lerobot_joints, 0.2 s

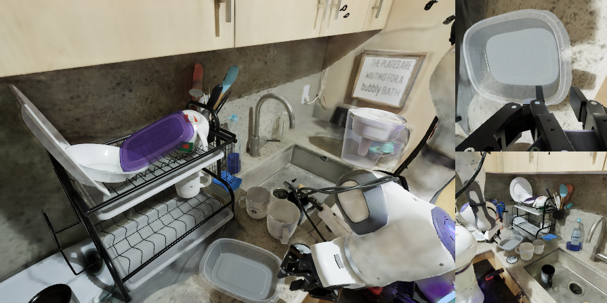R joints 9 -1 34 -157 -104 162 43, 307 287 102, 53 9 -84, -83 -14 -54, 34. Camera 221 597 638, 57 -64 -52, -75 -66 -1
{"j1.pos": 8.8, "j2.pos": -1.1, "j3.pos": 34.2, "j4.pos": -157.1, "j5.pos": -103.6, "j6.pos": 162.3, "j7.pos": 43.0, "grip.pos": 39}

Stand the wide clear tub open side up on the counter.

{"j1.pos": 8.6, "j2.pos": -1.0, "j3.pos": 34.5, "j4.pos": -157.0, "j5.pos": -103.7, "j6.pos": 161.8, "j7.pos": 43.2, "grip.pos": 38}
